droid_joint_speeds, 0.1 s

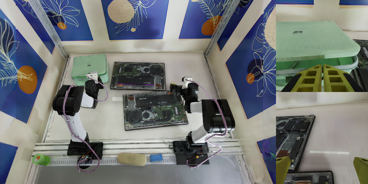R joints 0 89 23 42 -7 5, 391 -288 89, 90 12 -42, 7 -99 -13, 93. L joints -6 111 34 62 -8 -3, 464 278 91, 97 4 -25, 4 -100 2, 0. Camera -164 -9 951, 50 0 -86, -2 -100 -1

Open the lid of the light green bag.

[0.00, 0.00, 0.00, 0.00, 0.00, 0.00, 0.00, 0.01, -0.03, 0.00, -0.04, 0.01, -0.02, 1.00]
